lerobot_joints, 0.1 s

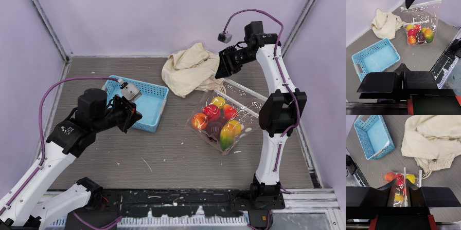R joints 3 123 125 -69 -42 -30, 459 -183 208, 26 68 -68, 72 -61 -33, 29. L joints -31 51 56 -33 16 8, 223 122 274, 59 -68 -44, -76 -65 0, 0. Camera -181 16 943, 52 -1 -86, -1 -100 0
{"right_j1.pos": 2.7, "right_j2.pos": 123.1, "right_j3.pos": 125.2, "right_j4.pos": -68.7, "right_j5.pos": -41.6, "right_j6.pos": -30.1, "right_grip.pos": 32, "left_j1.pos": -31.3, "left_j2.pos": 50.5, "left_j3.pos": 56.2, "left_j4.pos": -33.1, "left_j5.pos": 16.0, "left_j6.pos": 8.1, "left_grip.pos": 0}

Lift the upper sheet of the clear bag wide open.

{"right_j1.pos": 10.5, "right_j2.pos": 112.5, "right_j3.pos": 119.7, "right_j4.pos": -65.8, "right_j5.pos": -29.9, "right_j6.pos": -24.0, "right_grip.pos": 34, "left_j1.pos": -31.3, "left_j2.pos": 50.5, "left_j3.pos": 56.2, "left_j4.pos": -33.1, "left_j5.pos": 16.0, "left_j6.pos": 8.1, "left_grip.pos": 0}
